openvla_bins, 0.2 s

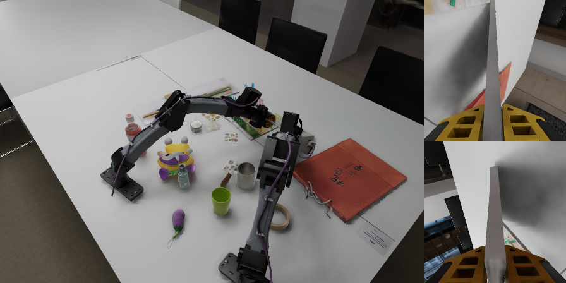R 348 -27 1238, 44 -9 89, -43 85 30, 11. L 268 -92 1305, 82 23 52, 43 -85 -30, 10. Camera 956, 0 -73 -69

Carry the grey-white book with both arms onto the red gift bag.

127 125 126 127 127 129 0 127 124 125 128 127 128 0
